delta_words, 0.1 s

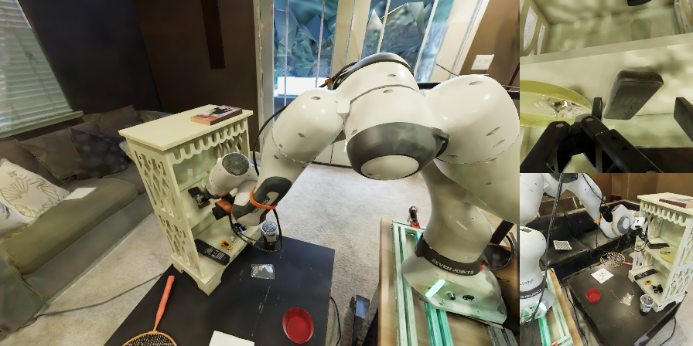R -231 510 665, -45 72 52, -75 1 -66, 66. Camera 967, -2 52 86, 100 4 0

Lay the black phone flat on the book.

R left 29 down 30 away 27 tipleft 1 close 1
